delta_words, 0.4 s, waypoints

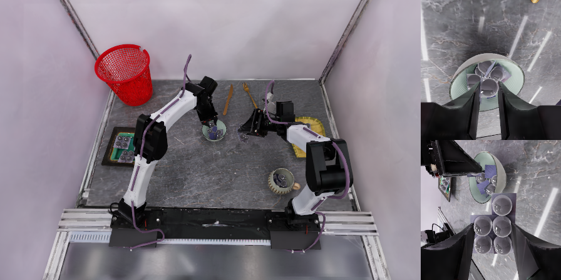R 116 840 523, -76 48 44, 61 76 21, 50. L -24 881 587, 19 96 22, 94 -24 24, 22. Camera 956, -3 87 49, 100 4 0

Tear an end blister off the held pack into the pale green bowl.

R close 7 L right 0 tipaway 0 open 24
